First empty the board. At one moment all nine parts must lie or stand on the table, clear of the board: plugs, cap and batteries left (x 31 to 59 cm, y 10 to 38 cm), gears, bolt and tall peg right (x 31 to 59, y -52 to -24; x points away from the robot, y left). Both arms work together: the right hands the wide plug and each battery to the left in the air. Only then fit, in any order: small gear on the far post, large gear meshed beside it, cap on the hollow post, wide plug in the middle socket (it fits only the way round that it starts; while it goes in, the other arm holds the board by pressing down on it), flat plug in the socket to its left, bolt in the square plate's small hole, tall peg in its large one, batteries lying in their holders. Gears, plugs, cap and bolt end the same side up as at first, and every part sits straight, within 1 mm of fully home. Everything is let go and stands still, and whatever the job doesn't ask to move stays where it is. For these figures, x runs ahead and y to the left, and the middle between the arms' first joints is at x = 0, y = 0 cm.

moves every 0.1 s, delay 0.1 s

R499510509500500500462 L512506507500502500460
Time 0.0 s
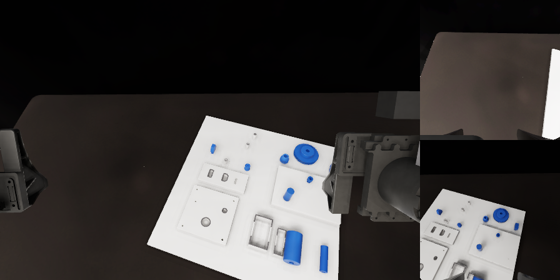C554 R551588294497569573600502502074 L425586295499566575600499502075

R498520518500499500462 L523513514500503500460
R498521517500499500475 L522513514500503500469
R497532520 L525520518499502500491
R496537521497499499510 L525525519499501500510
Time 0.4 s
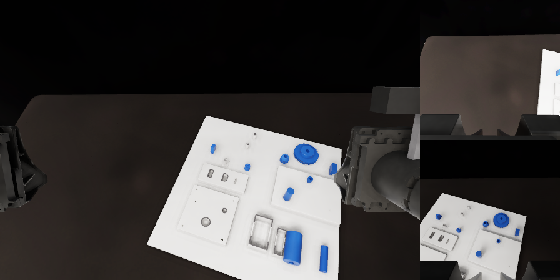C554 R551590299497567575600502502032 L432586298503565576600499497027

R495540527 L530529522499502500500
R496534521 L524527517
R497534521498499499500 L523527518498501500500
R497533523 L525526519499501500500
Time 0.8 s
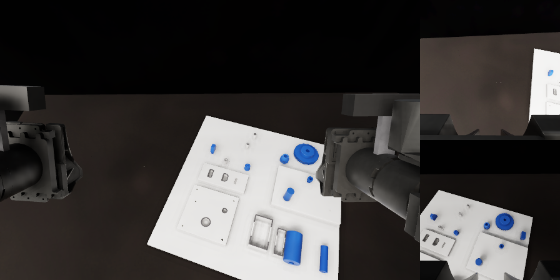C554 R550599305496568573600502504035 L440592303507565576600499492030

R496538528499498499500 L532529522499502500500
R496535520 L525525517
R496536519 L524524518500501501500
R495535521 L525521520501501501500
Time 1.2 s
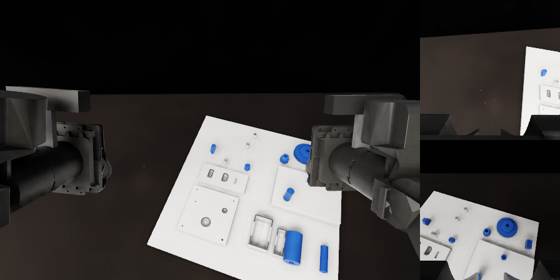C554 R549607313496568573600502504035 L449598308510566575599498488030

R494539526 L532523523501502500500
R495535519 L526520519
R496531518499498499500 L527518520501502500500
R497525520 L528515523502502500500
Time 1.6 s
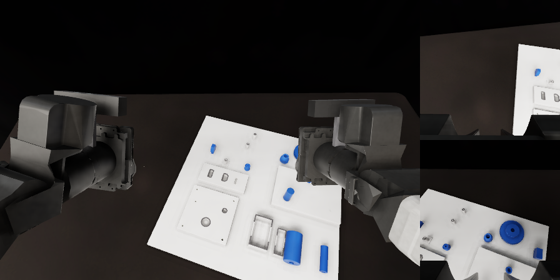C554 R548616319495569572600502505035 L458605313513567573599499484030

R496527524 L534516527503503500500
R496524518 L528516521
R496518515 L527519519501502500500
R496511513 L528519520501502500500
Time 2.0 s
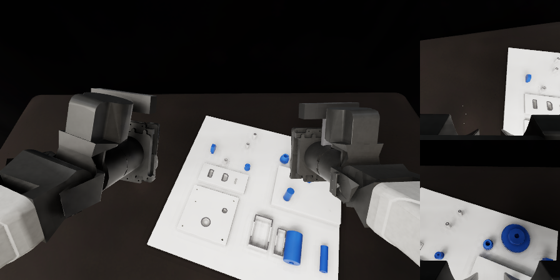C554 R548623325495569572600501505035 L467609319516566574598499480030

R496511515 L534520525502502500500
R497512512 L528518519
R497512506 L528520518501502500500
R498510502 L528520519500502500500
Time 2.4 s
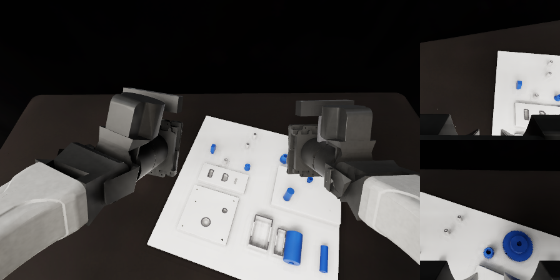C554 R547624328495568574600501506035 L476614325519565574597499476030

R498508502 L533521524501503500500
R498508501 L527520518
R498508501 L525521514500502500500
R498508500 L522518512499502501500
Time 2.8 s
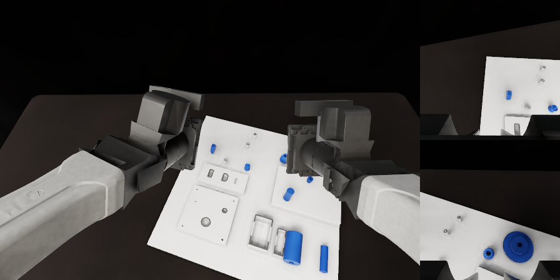C554 R547625329495568574600501506035 L485618331522564573596499472030

R499505500 L522516515
R500502500 L521516512500502500500
L517518507
L510517503
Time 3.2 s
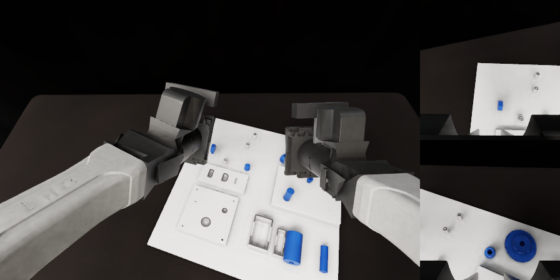C554 R547626329495569573600501507035 L491620335525563574595498470030

L510516504
L509514504498501501500
L511514505
L511516503498501502500
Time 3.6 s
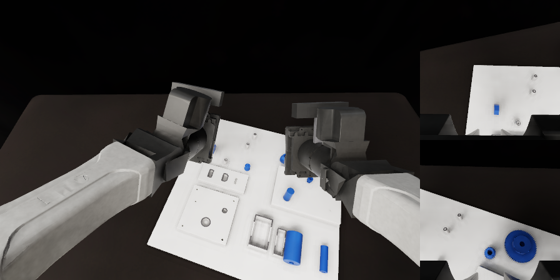C554 R547626329495569573600501507035 L493620337525562574595498469030

L510518501497501502500
L509520499496501503500
L506519498496501503500
L503519497496500503500
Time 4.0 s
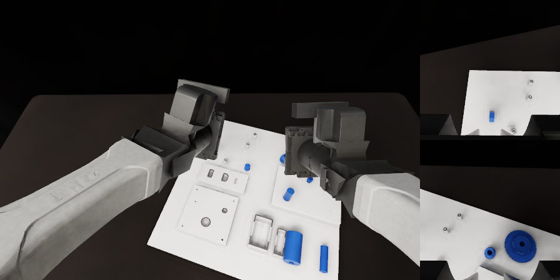C554 R547626329495569573600501507035 L497620339527561575595498468030

L501519495496500503500
L500519495496500503500
L500519495496500503500
L500519495496500503500
L500518495496500503500
L499514496496500502500
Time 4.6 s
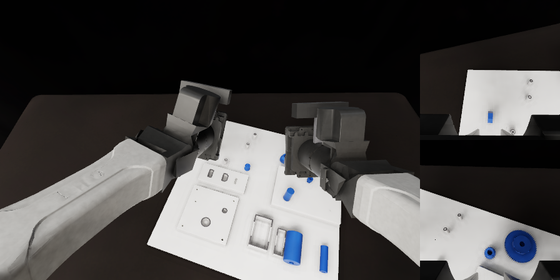C554 R547626329495569573600501507035 L497622339527562574595498468030

L498507497
L498501499
L499497501
L500496502
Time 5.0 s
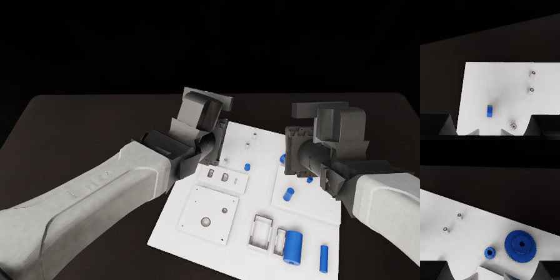C554 R547626329495569573600501507035 L497626338525565572595499467030

L500496502
L500496502
L500497502
L500498501
hold
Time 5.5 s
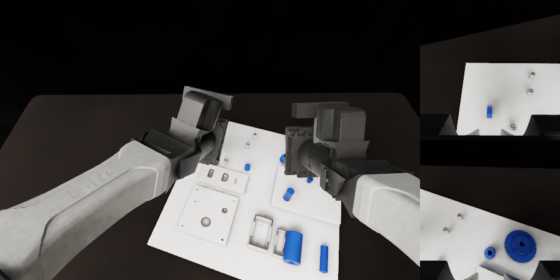C554 R547626329495569573600501507035 L497625338526565572595499468030

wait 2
R499504509 L502503509501501500500
R498507517 L505507516
R499508516 L505508515
R499511514 L503515513499502502500
R498511512 L501518510498503502500
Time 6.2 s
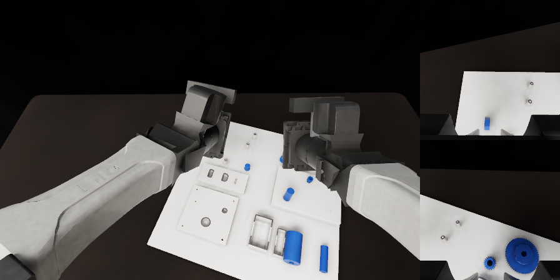C554 R546628333495568573600501507035 L500624342526562574595498468030

R498510515 L501517511498503502500
R498508511 L500514507498503502500
R499508507 L500514503498503502500
R499508505 L500514501498503502500
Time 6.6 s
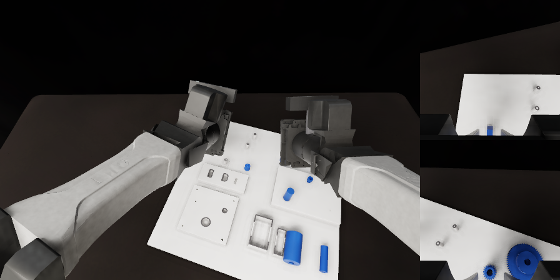C554 R546630337495569572600501506035 L500627346525563573595499468030

R499509505 L501515501498503501500
R499510504 L501516501499503501500
R499510504 L500517500499503501500
R499510503 L500516501
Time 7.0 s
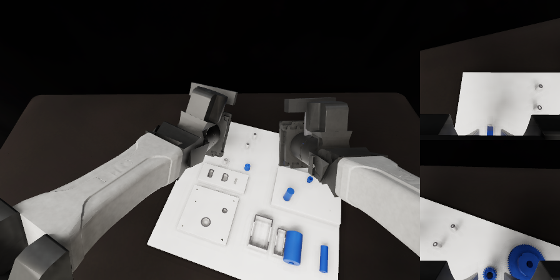C554 R546632337495569572600501506035 L500630346525564573595499468030

R499509501 L500514501
R499508500 L500513500
R499507499 L500513500
R499508498 L500512500
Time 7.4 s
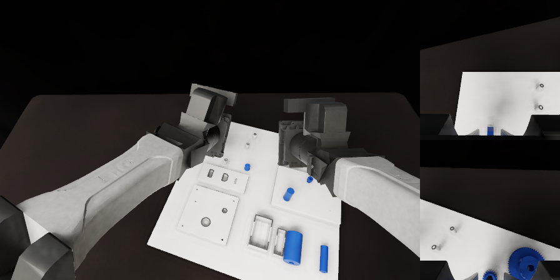C554 R546633339495568573600501506035 L500630346525564573595500467030

R499508497 L500512500
R499508497 L500513499
R499508497 L499512499
R499508496 L499510498
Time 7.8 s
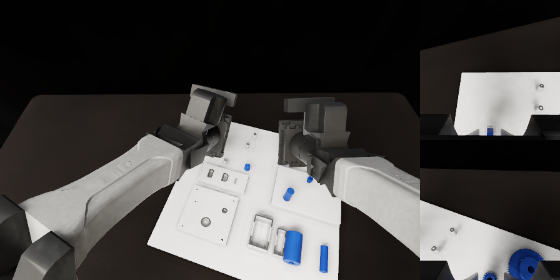C554 R546633339495568574600501506035 L500631346526564573594500466030

R499506496 L500505499
R499503497
L501497501
L501497501
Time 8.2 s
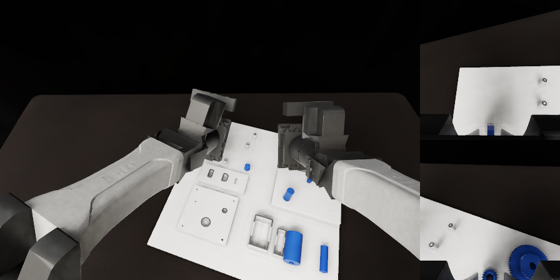C554 R546635338495569572600501506035 L500634346527565571594500465030

L500497500
L500498500
L500498500
L500498500
L500498500
L500498500
L500498500
hold
hold
L500498500
L500498500
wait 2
R500499500500500500465 L500498500500500500471
R500499501500500500465 L501498500500500500471
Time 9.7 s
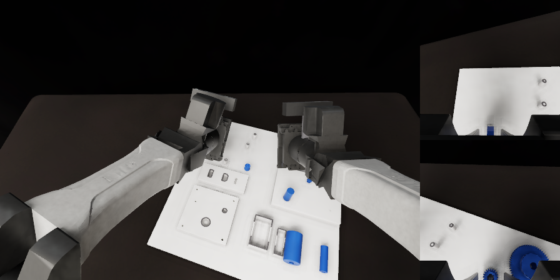C554 R546635338495569572600501507029 L500634346527564572594500465024

R500499500500500500478 L500498500500500500483
R500499500500500500488 L500498500500500500494
R500499500500500500488 L500498500500500500494
R500499500500500500488 L500498500500500500494
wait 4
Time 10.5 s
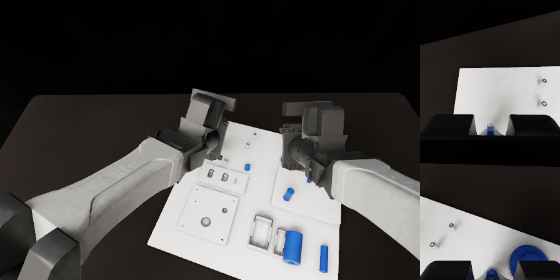C554 R546635338495569572600501507012 L500634346527565572594500465007

R500483504502500500490 L502482503502500499494
R500466507504500500490 L503466505503500498494
R501446507504502500490 L501449504504497497494
R502429507504504500490 L497438502503495498494
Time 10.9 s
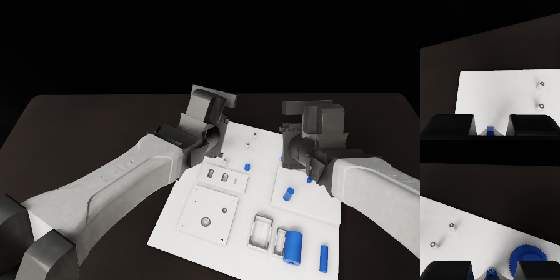C554 R546634338495569572600501507012 L500630347527564572594500465007

R517436507504507500490 L481451495501492498494
R531455505503510500490 L465465491501490499494
R541482500499511501490 L454482488500488500494
R551503496495512500490 L447498489499487501494
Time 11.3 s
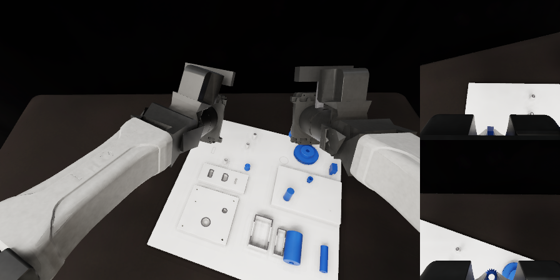C554 R549615343498564577600500502012 L497617346526562574595498469007

R553508498495511500490 L448506493500488501494
R551508503497510500490 L452507493501489500494
R534508504498506501490 L468500497503492499494
R533511504498506501490 L470493498505492498494
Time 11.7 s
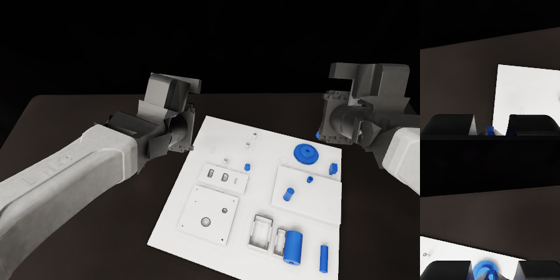C554 R565615342508566575599500490012 L480622341515567572598500480007

R535512504497506501490 L468489499506492498494
R542512507498506501490 L461491496506491498494
R534510505498505501490 L470491499506493499494
R535510504498505501490 L468493500505492499494
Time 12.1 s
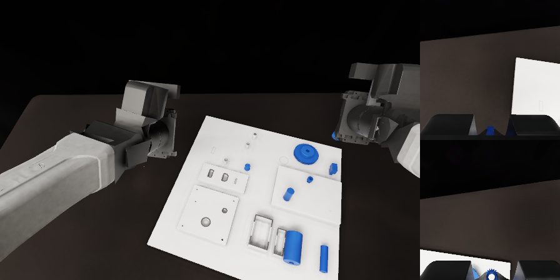C554 R576617344514567573598500482012 L470623339511567573599500486007

R535510504498505501490 L468496499505492499494
R540511507498505501490 L462499494504491499494
R531510504498503501490 L473497495504493499494
R535512503497505501490 L476498499505494499494
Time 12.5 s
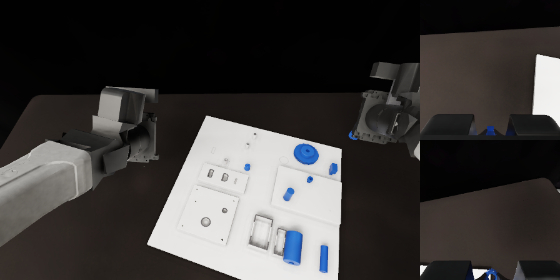C554 R587619345519567572597500475012 L459624337505568573600500493007

R535512504498505501490 L480500502506495499494
R535512506498505501490 L482503500505496499494
R534519504498504501490 L488510500504497499494
R531525502498504501490 L491515503505498499494
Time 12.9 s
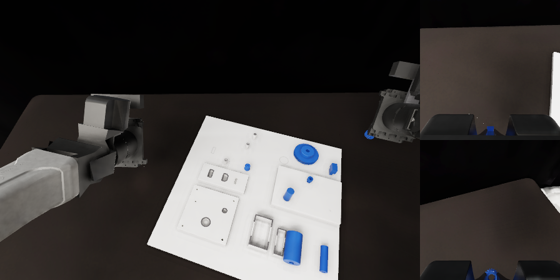C554 R598620347523567570595500469012 L453627335502568574600500497007

R520523501 L496511504505499499494
R510525503 L499510504505499499494
R505522505 L500509504504499499494
R503521506 L500511503
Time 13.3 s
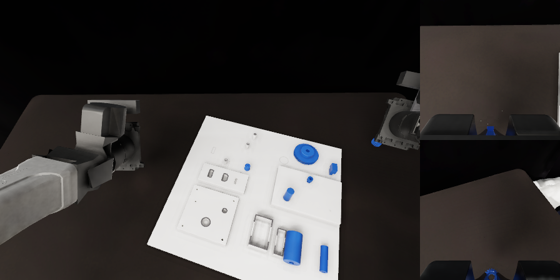C554 R604626346525569567594500465012 L452630336502566575600499498007

R502520504 L499512501
R502523502 L499515500
R502523502 L499519499
R501520502 L498520498
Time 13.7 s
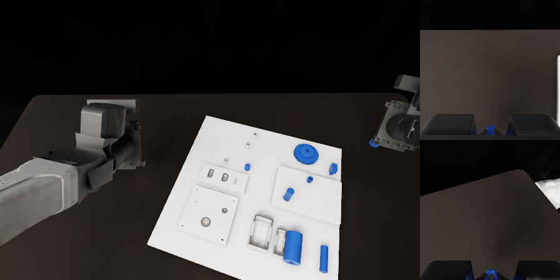C554 R604629347526568568594500465012 L452629337502564577600499498007

R501520501 L498522497
R501520501 L498522497
R501519501 L499520498
R501520501 L499518498
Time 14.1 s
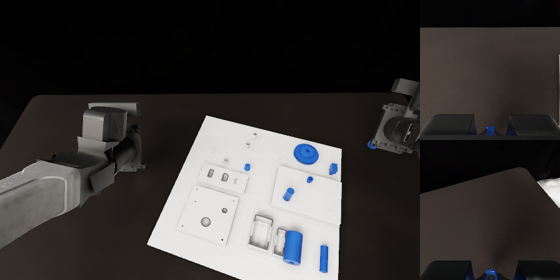C554 R604631347526568569594500465012 L452631337502564577600499498007

R501521500 L499516498
R501520500 L498514498
R501518500 L498514498
R501515500 L498515497
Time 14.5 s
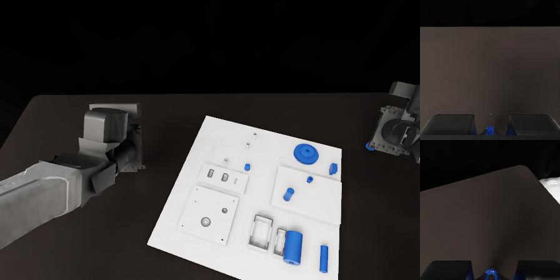C554 R604633348526568569594500465012 L452632337502563577600499498007

R501513500 L498513497
R501513499 L499509498
R500513499
R501510498
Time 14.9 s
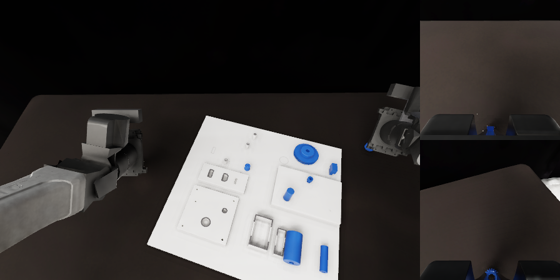C554 R604635348525568569594500466012 L452636336502564577600499498007

R502504499
R501502499
R501502499
R500502498
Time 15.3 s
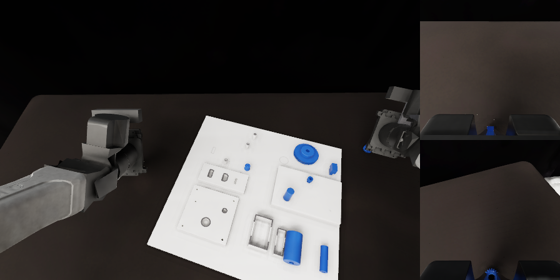C554 R604637348524568569594500467012 L452636336502564577600499499007

R500502498
R500502498
R500501498
R500501498
R500501498
R500501498
R500501498
R500501498
R500501498
R500502498
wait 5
R502492505503500499516 L500499501500500500514
R504483512507500497516 L501498502501500500514
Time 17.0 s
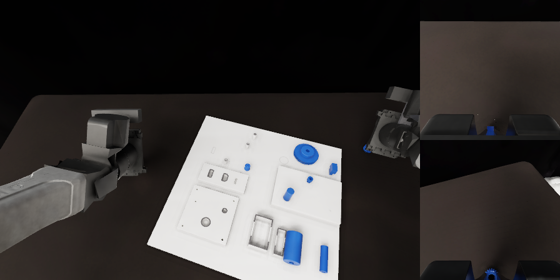C554 R604637348524568569594500467012 L452636336501564577600499499007

R504484512507500497516 L501498502501500500514
R504483512507500497500 L501497502
R503483512507500497500 L500482502503500499500
R503483512507500497500 L501467501504500499500
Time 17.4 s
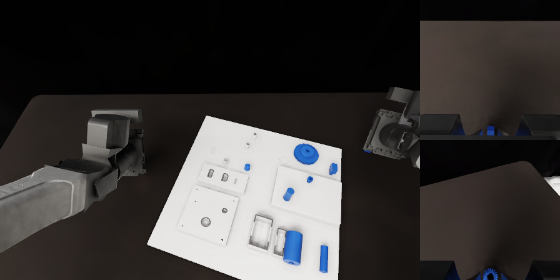C554 R605637348524568569594500467029 L451636336501564577600499499021

R503483513507500497500 L502453498504503499500
R503482513507500497500 L503439496504506499500
R503483512507500498500 L503435498505507499500
R501473507505500498500 L520441500506513499512
R499464501503500499500 L534454497504519499512
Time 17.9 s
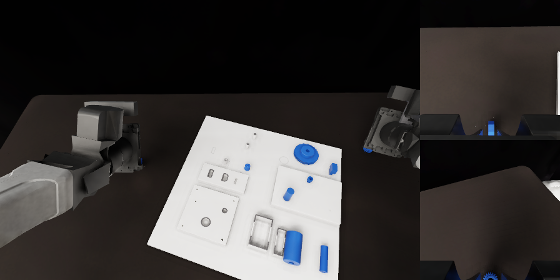C554 R605636349525566571594500467029 L452627335503564577600499497024

R498465500 L530470495502517500506
R497453498502498499500 L539480492501518500500
R495444496503497499500 L544484492501518500500
R493438494503495499500 L550484494502519499500
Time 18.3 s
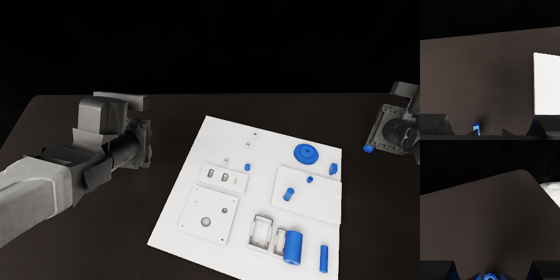C554 R605632349525566571594500467029 L459623334512564576599500484033

R480448492503493499516 L554486495502520499500
R466463490502491500516 L554490496501520499500
R456479487501490500509 L551496496500519500500
R447496484498490501500 L549499494499519500500
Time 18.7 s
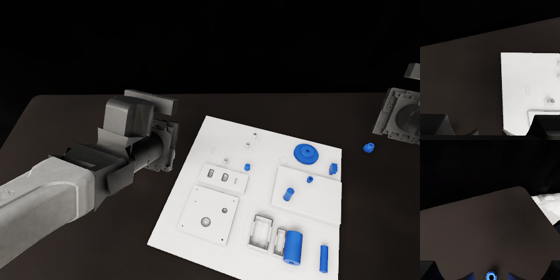C554 R602619347524562575595499470046 L474621332526563573595500467033

R445503486498489502500 L548499493499518500500
R448501487500490501500 L549498493499519500500
R465493492502493501500 L537494495500515500500
R467488493504494500500 L538494496501515500500
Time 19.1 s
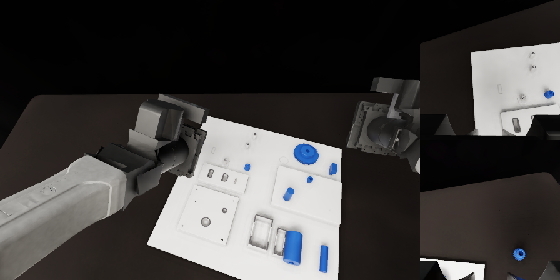C554 R586625341515567572598499480045 L488624331536565567588500453033

R465487495505494500500 L539494495501515500500
R458490491504493500500 L545495496501517499500
R464491494503494501500 L539495495500515499500
R468491494502495501500 L535495494500514499500
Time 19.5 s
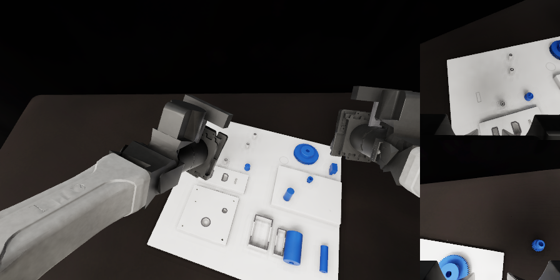C554 R576626338510567573599499487045 L499626330544565562582500443033

R475491494502497501500 L529495495500512499500
R477492492502498501500 L527495496501512499500
R480491493502498501500 L526495496501511499500
R480491494503498501500 L524495495501510499500
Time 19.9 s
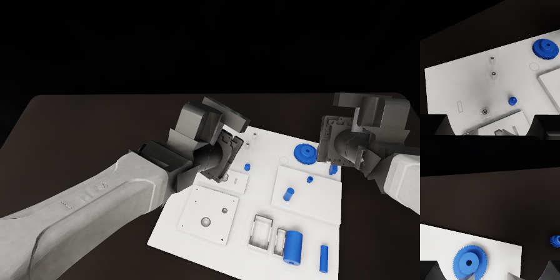C554 R568628336506568573600500492045 L506627329549565558577500436033

R486489496503499501500 L520493496501508499500
R488488497503500501500 L518492497501508499500
R489487498503500501500 L516492498501507499500
R488488498503499500500 L516492498501507499500
